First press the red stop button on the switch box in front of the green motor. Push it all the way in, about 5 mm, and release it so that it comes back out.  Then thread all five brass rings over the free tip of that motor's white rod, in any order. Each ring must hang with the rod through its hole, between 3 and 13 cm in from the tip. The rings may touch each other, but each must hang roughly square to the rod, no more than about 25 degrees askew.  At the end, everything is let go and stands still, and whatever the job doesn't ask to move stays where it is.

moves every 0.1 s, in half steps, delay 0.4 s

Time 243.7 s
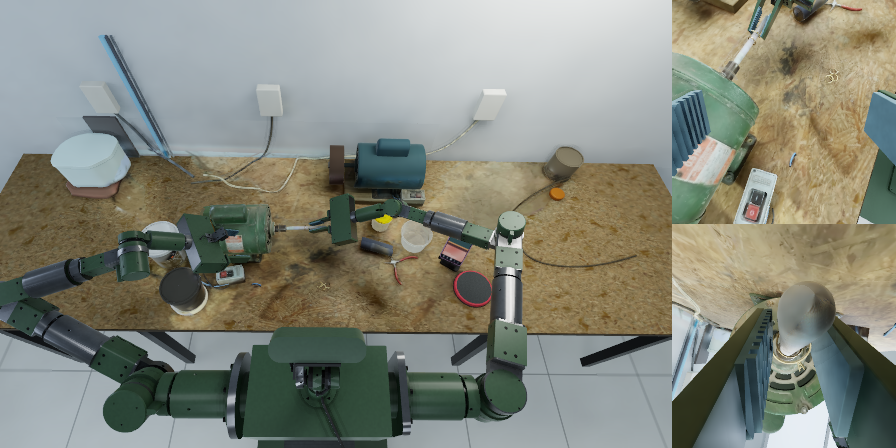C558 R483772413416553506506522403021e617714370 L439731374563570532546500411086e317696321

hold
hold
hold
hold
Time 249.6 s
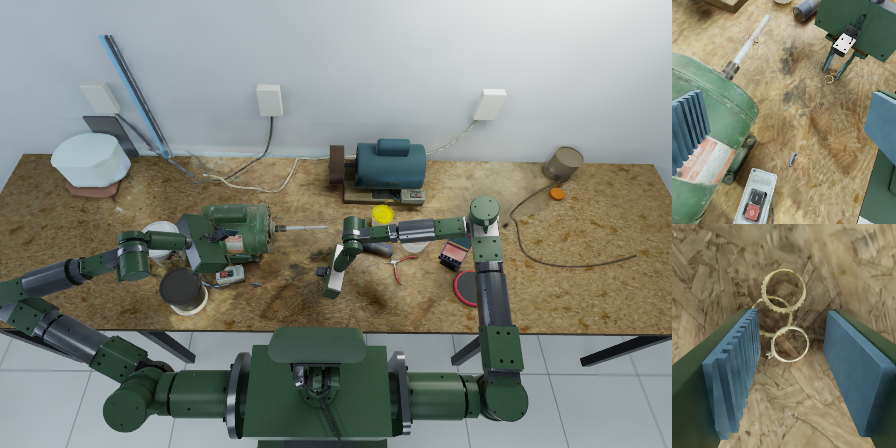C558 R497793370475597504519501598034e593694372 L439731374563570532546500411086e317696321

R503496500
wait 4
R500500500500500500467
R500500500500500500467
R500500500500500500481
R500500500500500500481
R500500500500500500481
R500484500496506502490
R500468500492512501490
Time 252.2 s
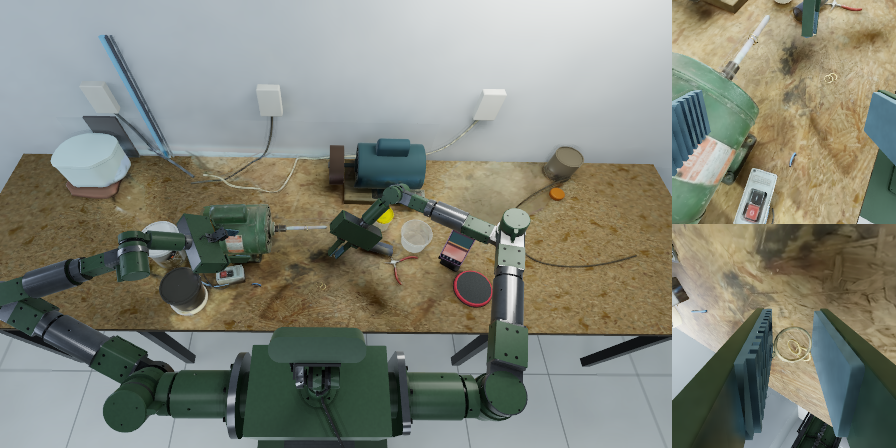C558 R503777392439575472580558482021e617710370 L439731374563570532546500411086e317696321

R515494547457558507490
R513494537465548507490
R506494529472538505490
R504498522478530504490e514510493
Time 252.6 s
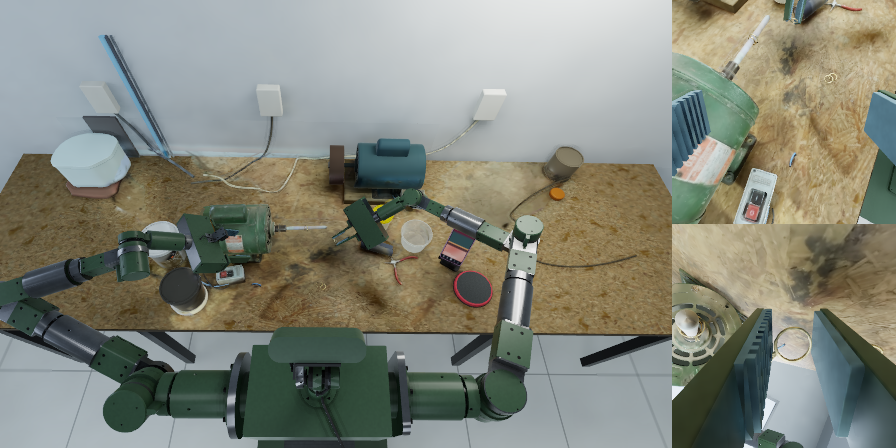C558 R506775405422561485548543423021e627714367 L439731374563570532546500411086e317696321

R491494516485522502490e505514497
R482494511489516501490
R479494506494508500490
R479494500
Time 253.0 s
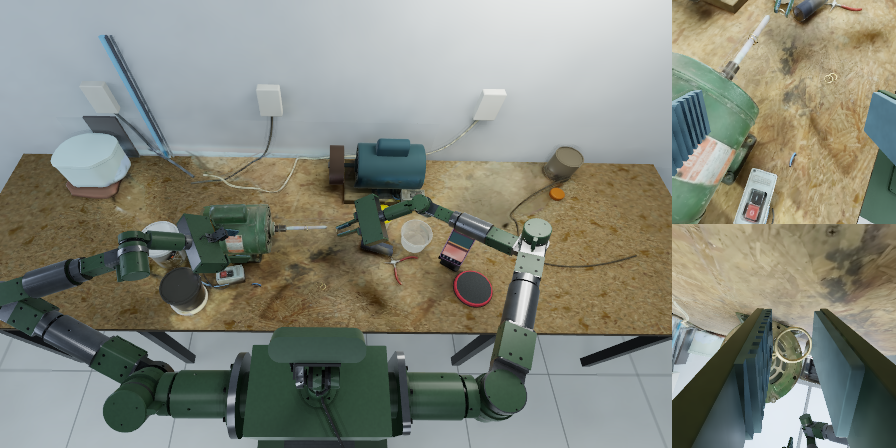C558 R507774412417555498516521404021e632714364 L439731374563570532546500411086e317696321

R484496500
R490498499
R496500499e501510498
Re504512498
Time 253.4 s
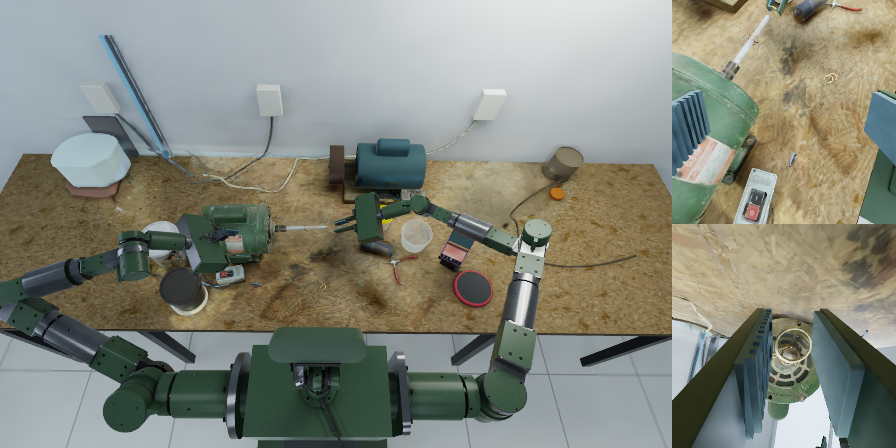C558 R505773414416555503506514401021e631715364 L439731374563570532546500411086e317696321

hold
hold
hold
hold
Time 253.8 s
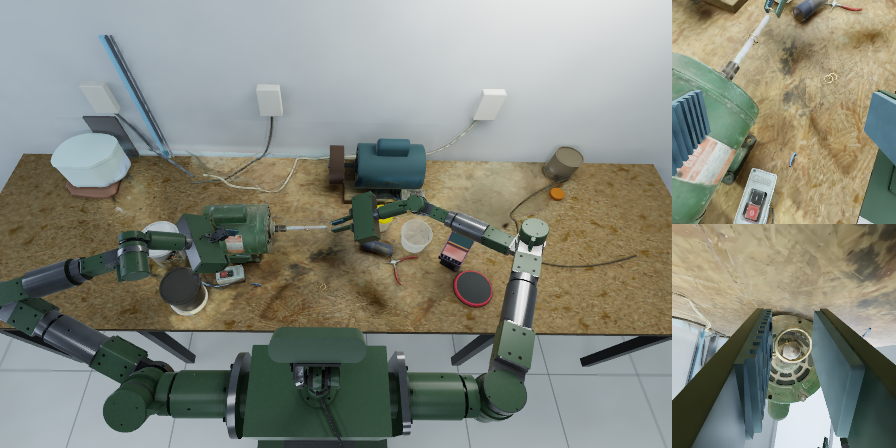C558 R502772414416555503506514401021e630715365 L439731374563570532546500411086e317696321

R493498499
R484496500
R480498499
R476500497
R472500499
R467500498
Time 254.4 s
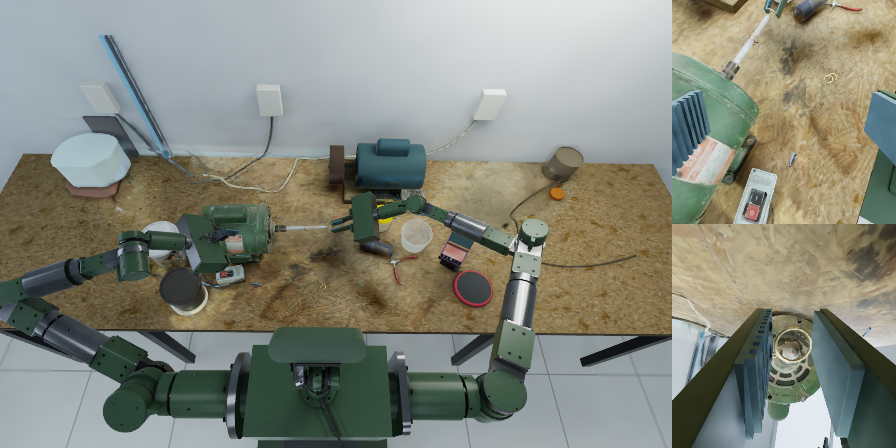C558 R502773414416555503506514401021e629716365 L439731374563570532546500411086e317696321

R466500497
R466500497
R467500498
R470500498
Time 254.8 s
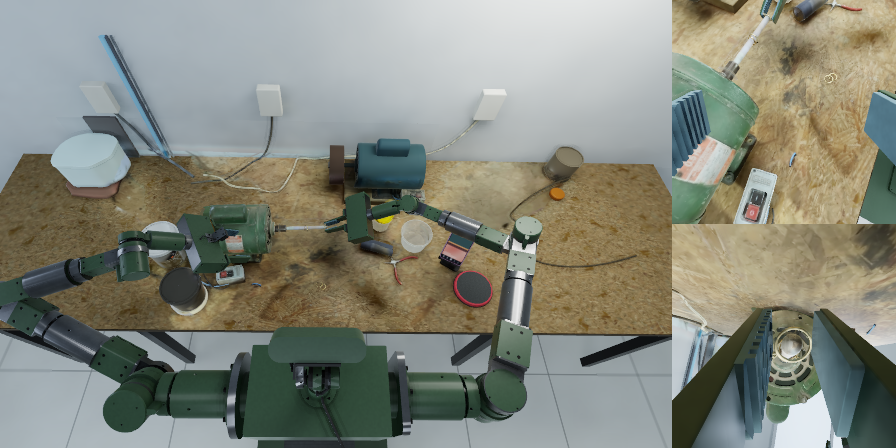C558 R495772414416554503506514401021e625716367 L439731374563570532546500411086e317696321

R477500499
R480500499
R487500499
R493500499
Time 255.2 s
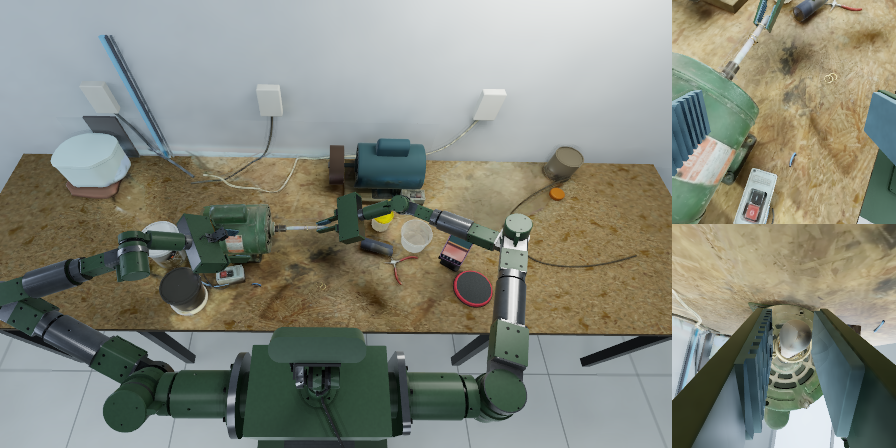C558 R489772413416554503506514401021e620715369 L439731374563570532546500411086e317696321

R496500499500500500514
R499500502500500500513
R500500500502500501507
hold
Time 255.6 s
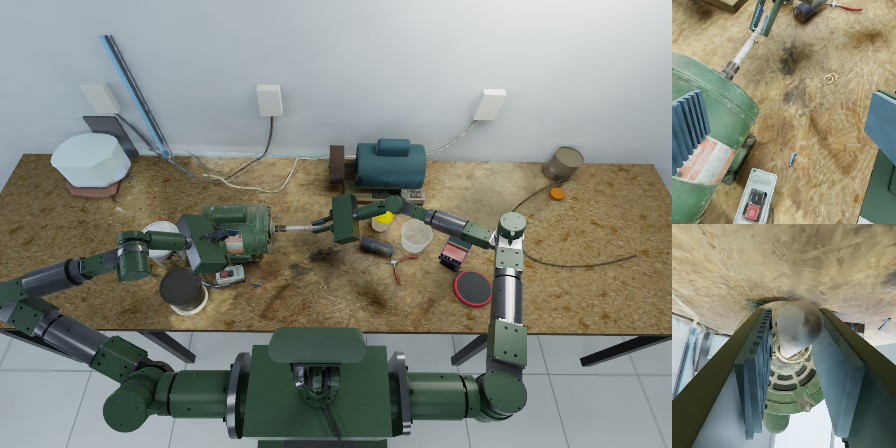C558 R486772413416554503506514401021e617715370 L439731374563570532546500411086e317696321

hold
hold
hold
hold
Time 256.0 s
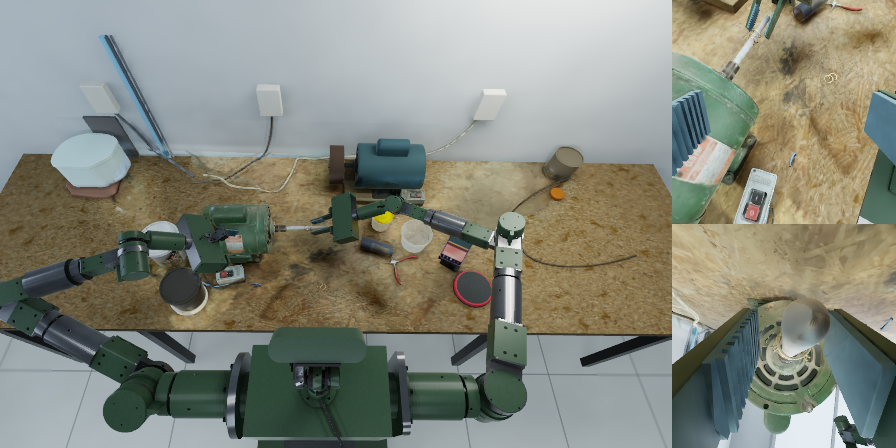C558 R486772413416554503506514401034e617715370 L439731374563570532546500411086e317696321

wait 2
R516498500
R533496502
R564494505
R590490507
R580496487512480492500
R559504469527460487500
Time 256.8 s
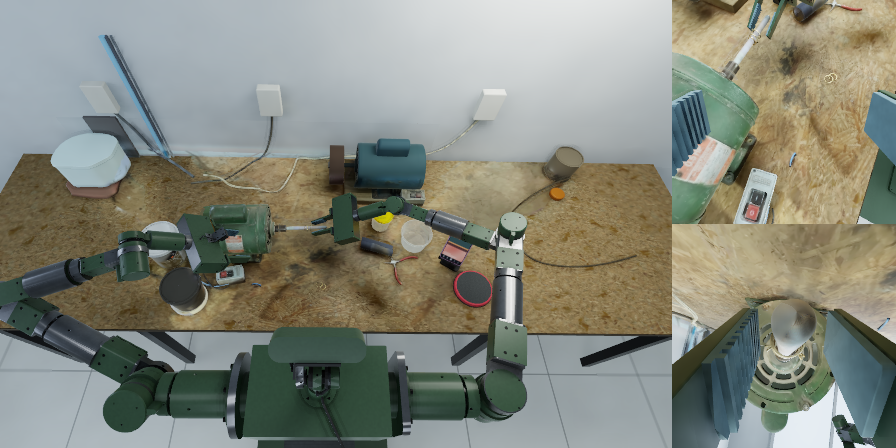C558 R487772413416554503506515401034e619715369 L439731374563570532546500411086e317696321

R519510453537442482500
R493518444545432478500
R481520436547428477500
R480520438548428475500
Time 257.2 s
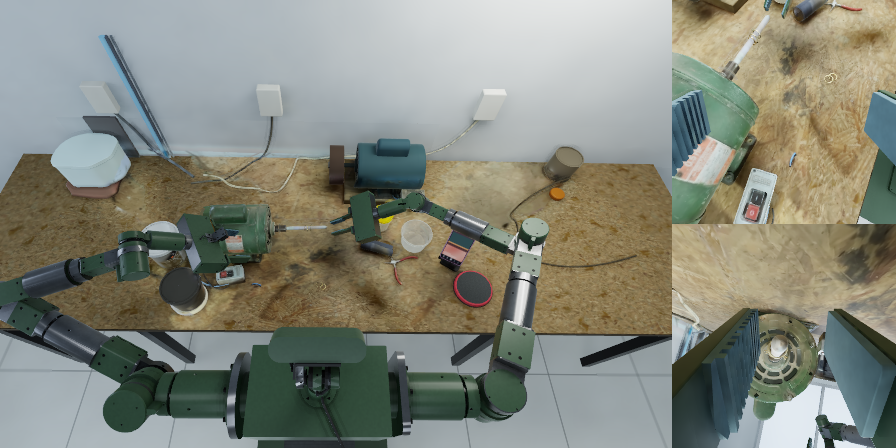C558 R503772411418557498518521404034e628714366 L439731374563570532546500411086e317696321

R480518438548426475500
R483518437548426475500
R483520437549426477500
R480520440549426477500e422432501
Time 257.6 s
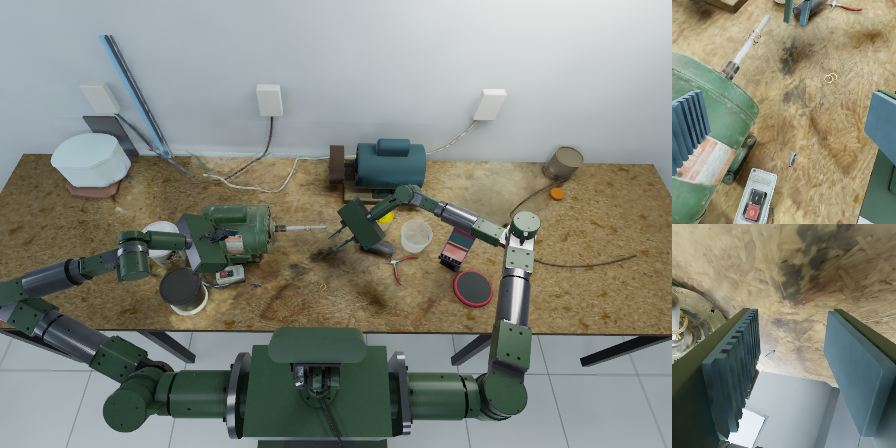C558 R502775397437575480570544444034e618708369 L439731374563570532546500411086e317696321

R482520439548426475500e416426496
R482518439548428475500
R484516449542436479500
R486512456537446482500
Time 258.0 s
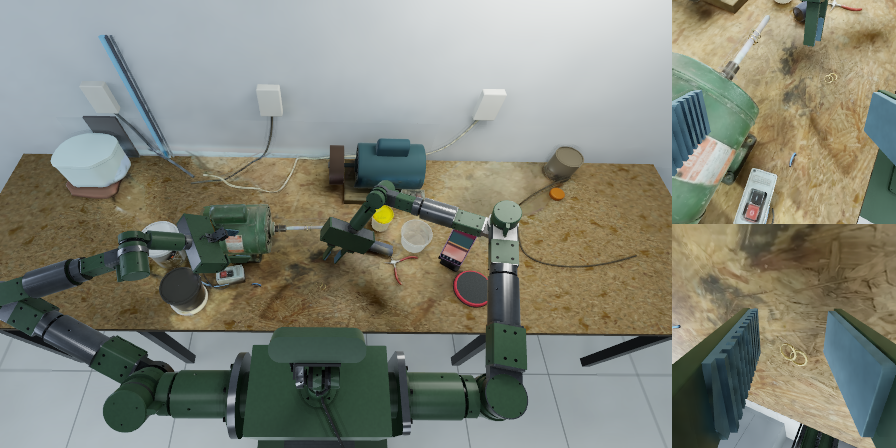C558 R499779386460590482591540500034e605699371 L439731374563570532546500411086e317696321

R488512468527460487500
R491512477522468490500
R489518485515478492500
R487522494511482494500
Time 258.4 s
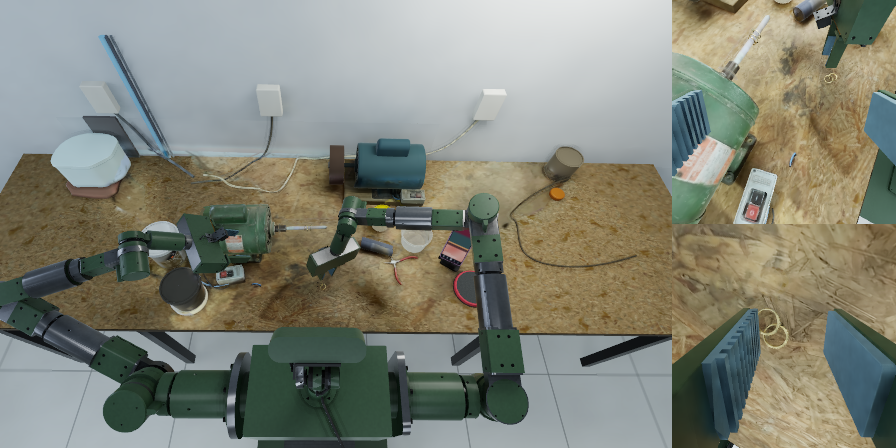C558 R496783373483599501580513559034e587685369 L439731374563570532546500411086e317696321

R487522499504490498500
R489520504
R495514503
R496508502
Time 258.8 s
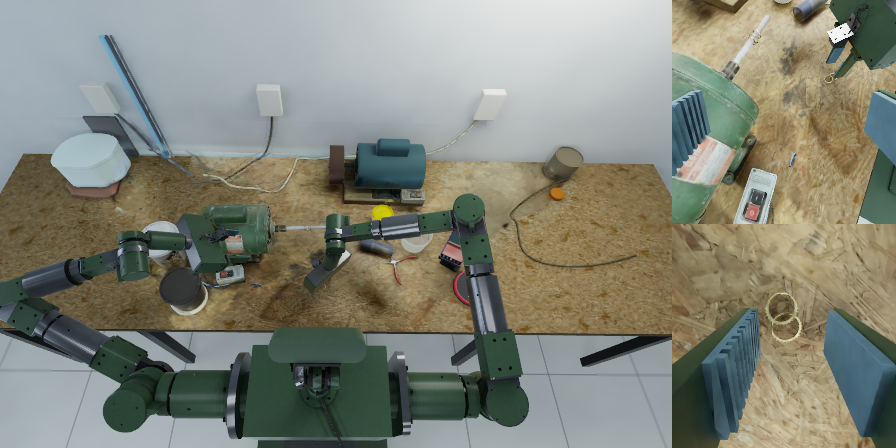C558 R494786370488599510568501573034e580681367 L439731374563570532546500411086e317696321

R497504500
hold
hold
hold
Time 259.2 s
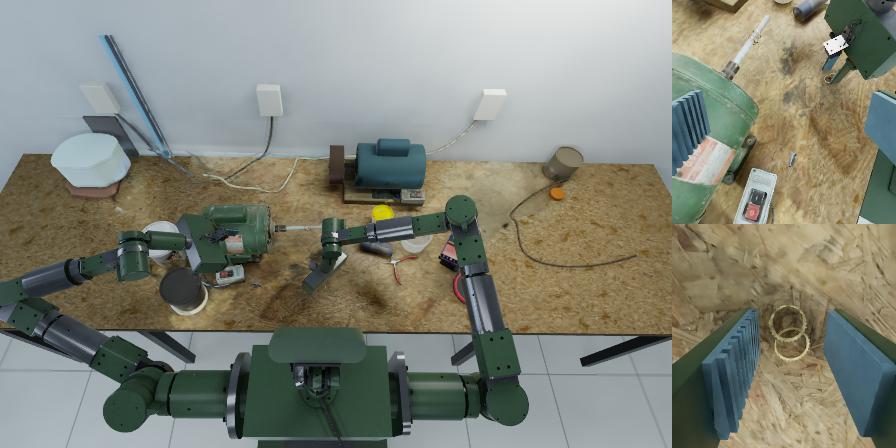C558 R492790370488599511566500575034e577683368 L439731374563570532546500411086e317696321

R500500500502498501500
R499500502
R497500503505496504500
R496500502506492505500
R495500503505490507500
R493502505506492508500
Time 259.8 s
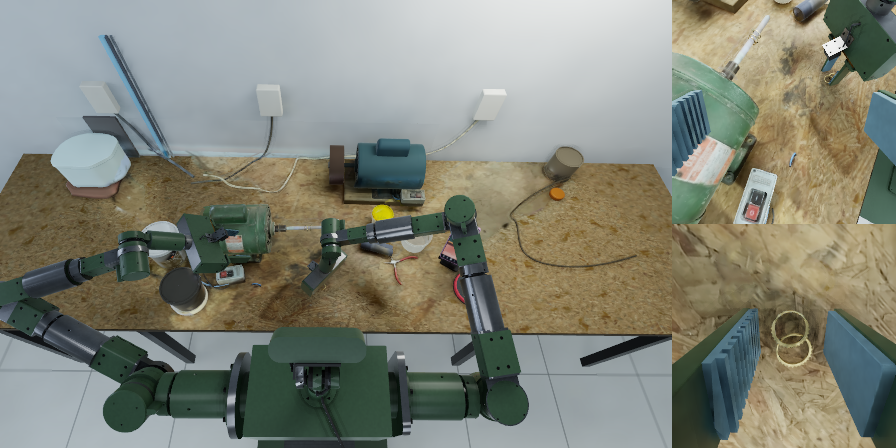C558 R492790371487599511566500575034e577683368 L439731374563570532546500411086e317696321

R496502505505494507500
R499502502503496503500
hold
hold
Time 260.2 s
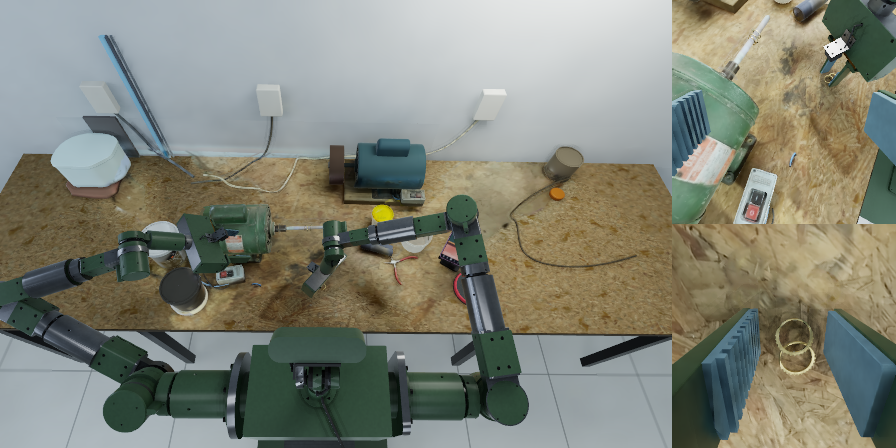C558 R490790371483597514562500579034e578683368 L439731374563570532546500411086e317696321

hold
hold
R500502500
R500506500
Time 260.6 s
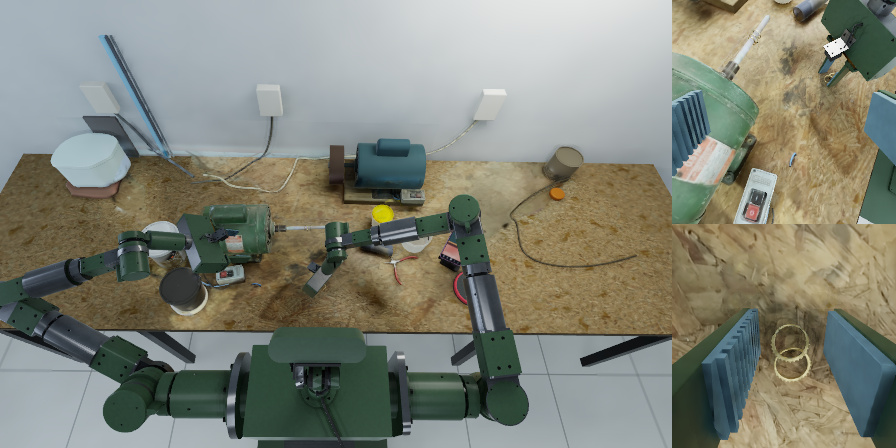C558 R490791372480597515560500580034e579683368 L439731374563570532546500411086e317696321

R500508500
R500506500
R500506500
R500506500
R498504499
R498504499
hold
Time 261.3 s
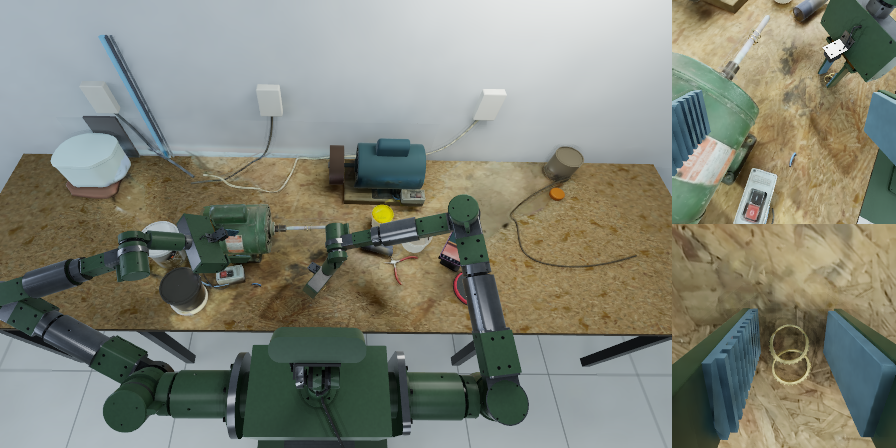C558 R491792372480597515560500580034e579684368 L439731374563570532546500411086e317696321

R500502500
R500500500
hold
hold
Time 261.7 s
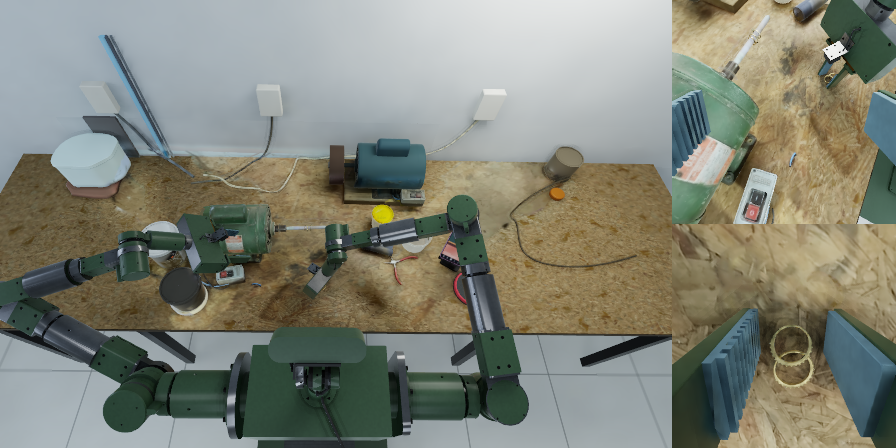C558 R490793372480597515560500580034e579684369 L439731374563570532546500411086e317696321

R501498498
R503496500
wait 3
R498500499500500500467
R500500500500500500467
R500500500500500500481
R500500500500500500481
R500500500500500500481
